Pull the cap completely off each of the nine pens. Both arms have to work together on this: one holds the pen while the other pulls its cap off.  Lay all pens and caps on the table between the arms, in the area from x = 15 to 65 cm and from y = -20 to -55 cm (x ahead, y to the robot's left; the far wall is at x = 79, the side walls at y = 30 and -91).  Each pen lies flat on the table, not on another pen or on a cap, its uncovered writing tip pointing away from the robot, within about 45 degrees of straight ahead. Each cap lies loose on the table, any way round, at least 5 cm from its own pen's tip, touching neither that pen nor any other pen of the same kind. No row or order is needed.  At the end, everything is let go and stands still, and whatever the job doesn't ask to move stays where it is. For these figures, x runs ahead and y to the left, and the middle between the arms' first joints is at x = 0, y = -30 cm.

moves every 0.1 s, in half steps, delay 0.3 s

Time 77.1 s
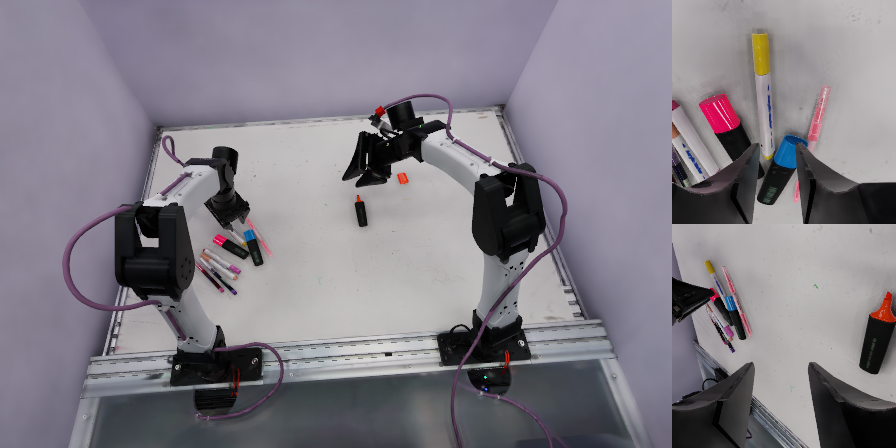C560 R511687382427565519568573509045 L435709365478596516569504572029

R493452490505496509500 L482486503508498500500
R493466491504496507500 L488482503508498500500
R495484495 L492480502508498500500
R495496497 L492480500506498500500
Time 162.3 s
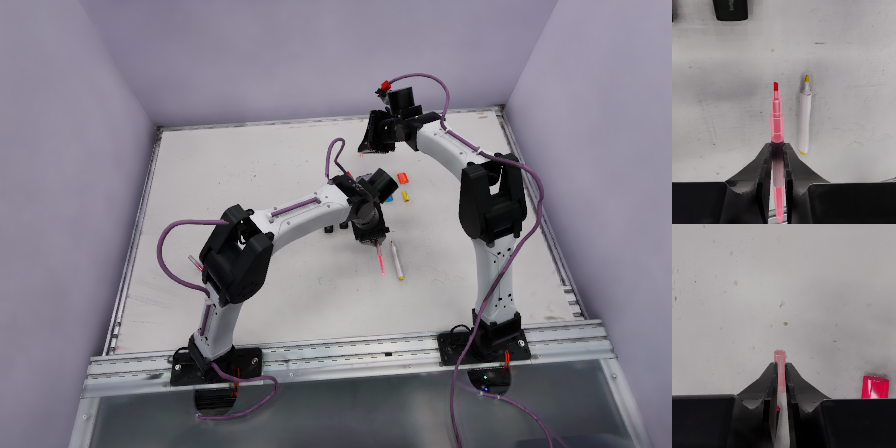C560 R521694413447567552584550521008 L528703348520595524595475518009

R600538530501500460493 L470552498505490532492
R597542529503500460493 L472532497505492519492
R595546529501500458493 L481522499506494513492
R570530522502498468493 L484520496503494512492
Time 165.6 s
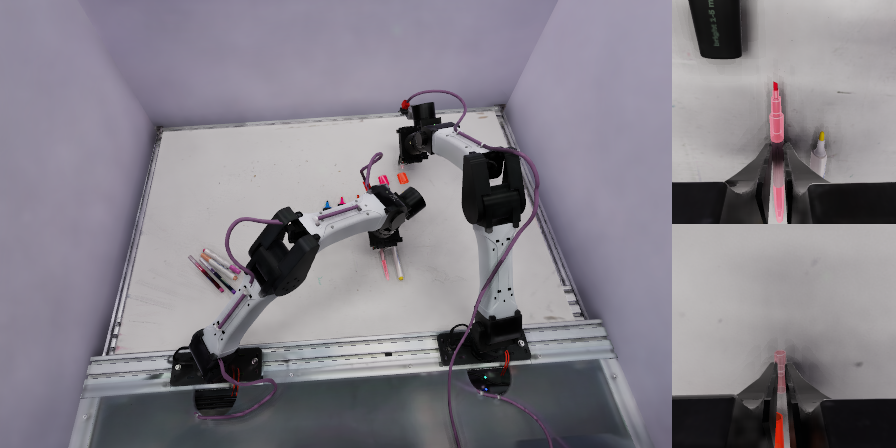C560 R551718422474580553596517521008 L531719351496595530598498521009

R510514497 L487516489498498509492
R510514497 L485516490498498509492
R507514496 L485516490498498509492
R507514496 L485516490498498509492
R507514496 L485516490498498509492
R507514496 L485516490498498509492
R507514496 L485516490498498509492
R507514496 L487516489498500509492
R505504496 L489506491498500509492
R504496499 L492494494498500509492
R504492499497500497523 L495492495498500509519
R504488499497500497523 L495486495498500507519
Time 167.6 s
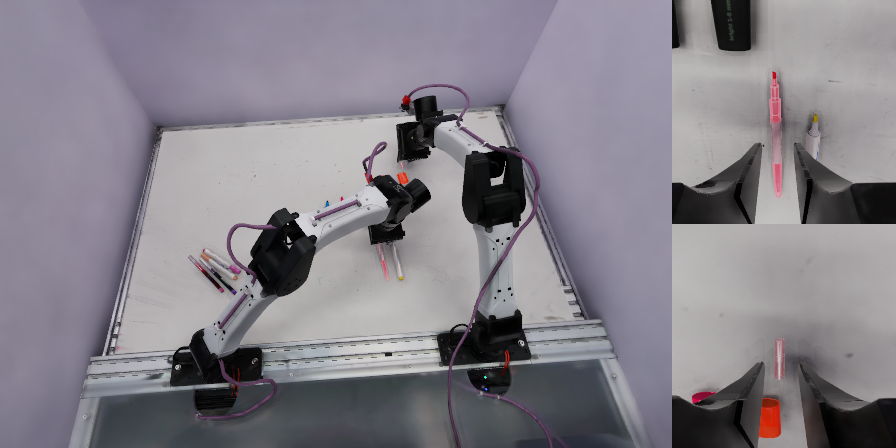C560 R552713422475582551596516521031 L531709352493595530597500522026

R430368435492496538500 L407428493504480493500
R441378452497498532500 L437436505507482490500
R435384447497498532500 L443446505507484490500
R426396438493496535500 L445458505507484490500
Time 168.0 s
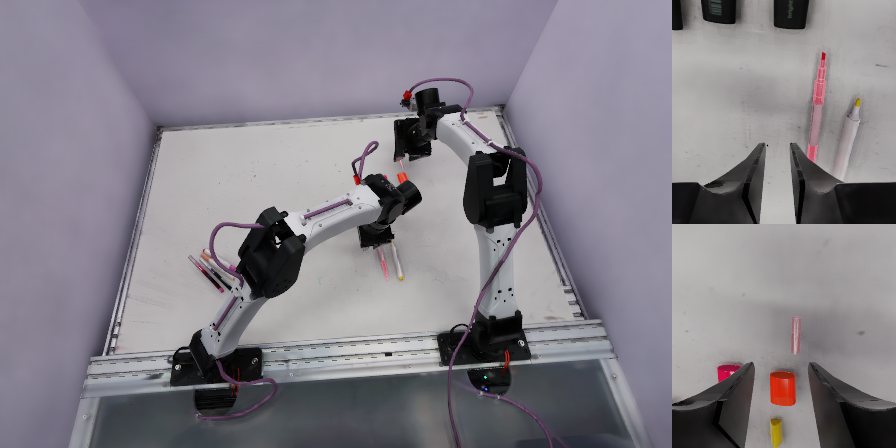C560 R550708417469585543595524521045 L520707346486596525596507526020

R414400422488494539500 L424468494504482493500
R407398414487492541500 L415460495506482492500
R407396412487494541500 L415454501509480489500
R409400411487494541500 L419456502509480487500
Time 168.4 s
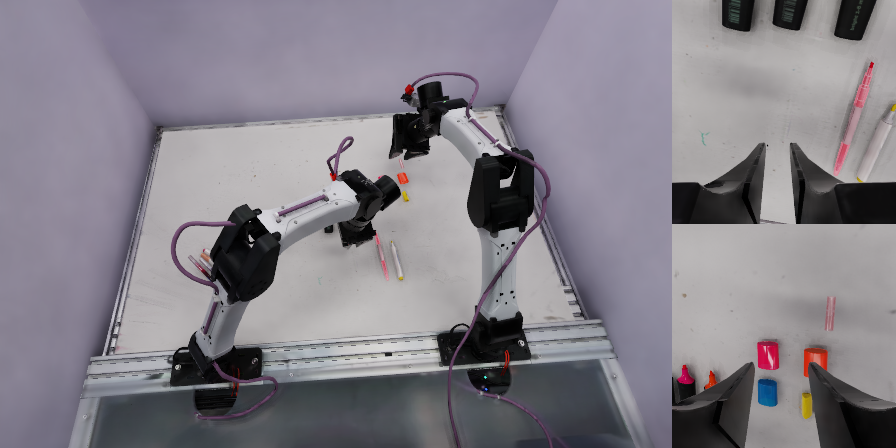C560 R544700412460582540591536519045 L509704345484596524594507533020

R408404409485494542500 L420464497509480489500
R409406411487494541500 L420470497507482490500
R408406416487494543500 L420474495506482492500
R406408418489494543500 L420474495506482492500
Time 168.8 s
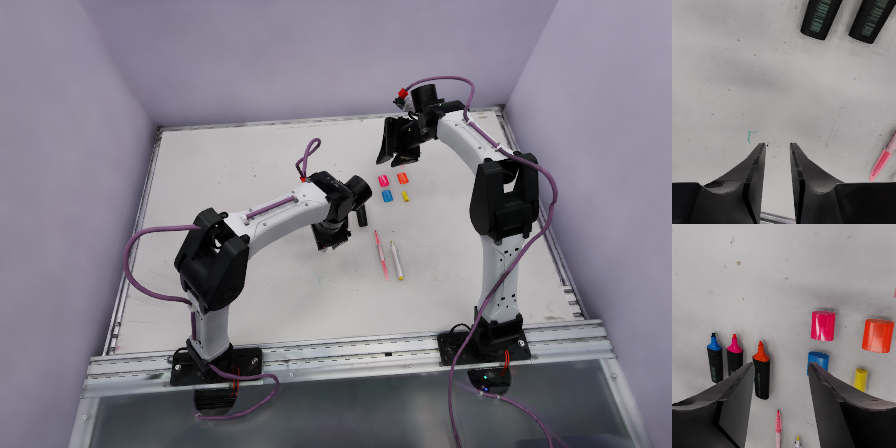C560 R534695402447579532585550517045 L495701343482596523591507542020

R404406423490494544500 L420476495506482492500
R401416428493494541500 L417480492506484492500
R400424431496494537500 L417480492507486494500
R424428451500496529500 L418482490505488495500
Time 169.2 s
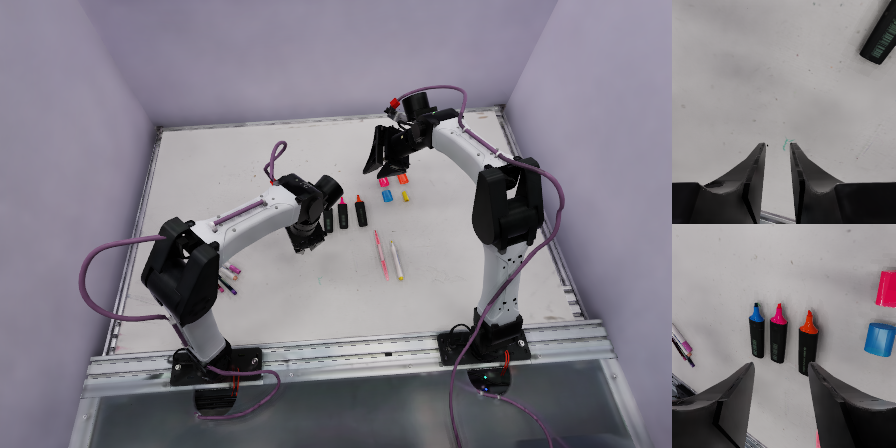C560 R524691390437574523577562512045 L481700342481596521586506551020

R448428469505496524500 L419484492505488495500
R470426488508498521500 L418488490505488495500
R481428491509500516500 L418490490505490495500
R484432488506498515500 L420492487505490495500
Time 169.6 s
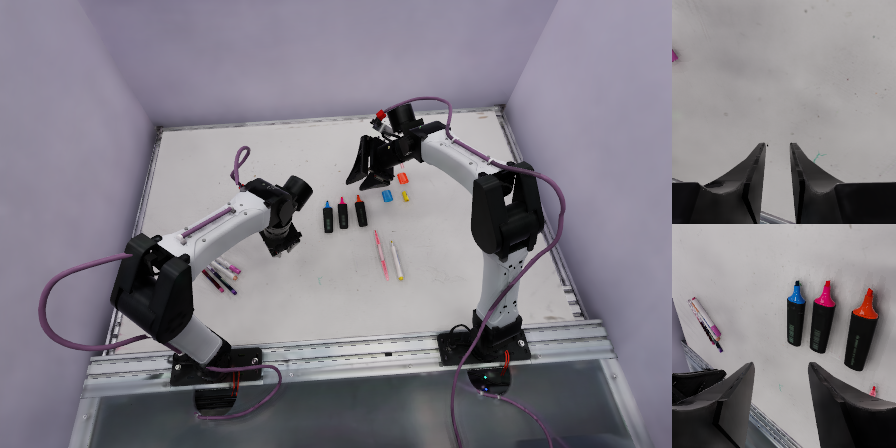C560 R513691382429569517570570509045 L468699340479596520580505560020

R486434485506498515500 L420492489505492495500
R486434485506498515500 L420496489505492496500
R486434485506498515500 L420496489505492496500
R486434485508498512500 L423500491505494496500
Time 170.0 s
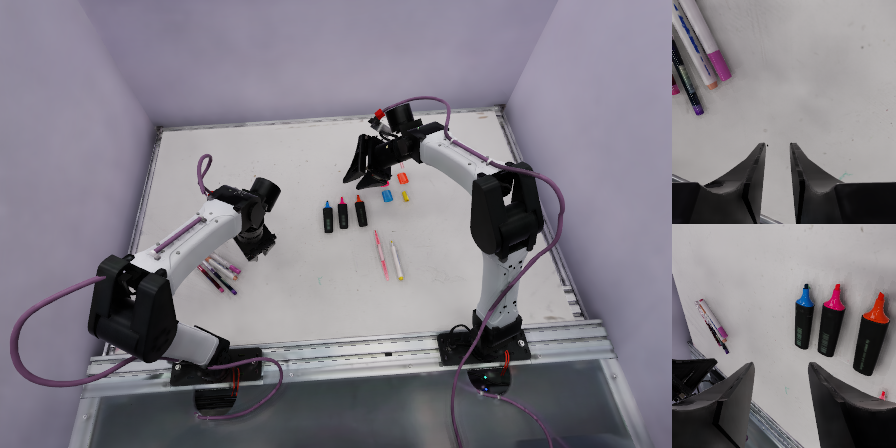C560 R512690382428567518569572509045 L453700338477595519573504568020

R486434485508496512500 L423500491505494496500
R486434485508496512500 L423504492505494496500
R486434485508496512500 L423506492505494496500
R486434485508496512500 L450502499505500496500
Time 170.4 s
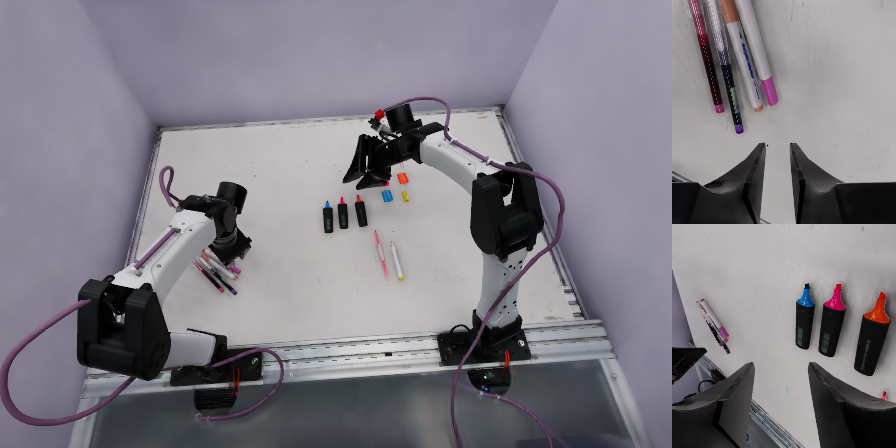C560 R512690382428567518569572509045 L440701335475595517566504575020

R486434485508496512500 L457502502507506496500
R488438487508498512500 L464502504507510496500
R489452489505498509500 L461506503507510496500
R492476492502498506500 L468500505508508498500
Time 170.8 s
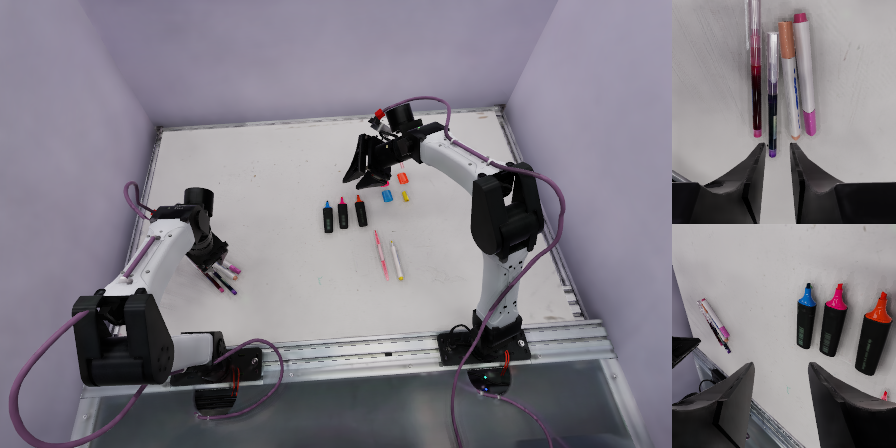C560 R511689382427566518568573509045 L428703333473595514560505580020

R493496496 L479504508508510498500
R493502496 L484504511510510497500
R493504498 L486508508509508495500
R493504498 L486506508508506498500
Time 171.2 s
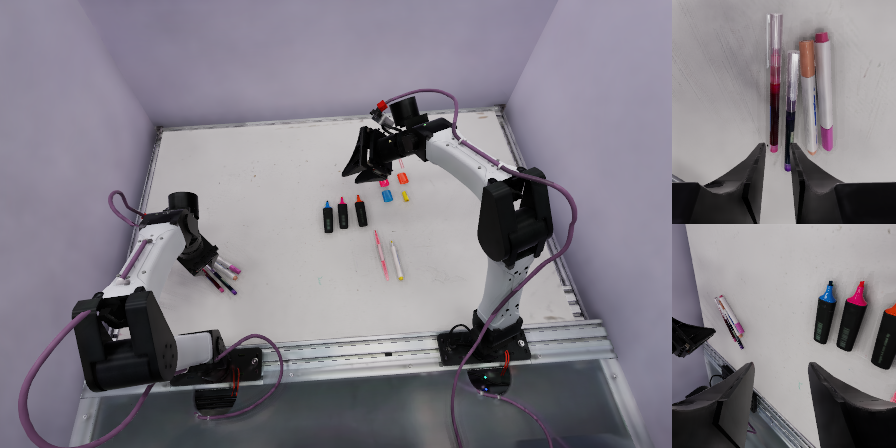C560 R511681381424562520565575512045 L422705332474596514560505580020

R493504498 L488504510508506498500
R493504498 L489504511508506498500
R493504498 L486506510508506498500
R493504498 L488506510507504496500
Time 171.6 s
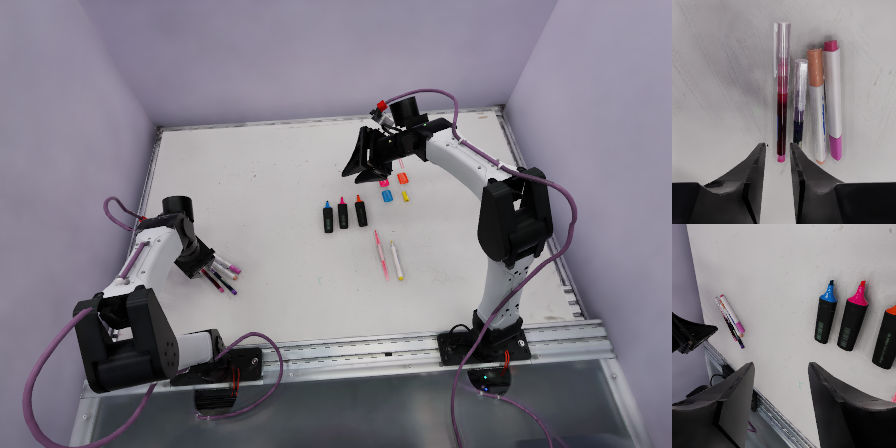C560 R511681381424562520565575512045 L419708331475596514562504579020

R496504499 L494502510505506496500
R499504502 L499500511505506496500
R499504504 L501498510505506496500
R501504504 L500498508505504496500
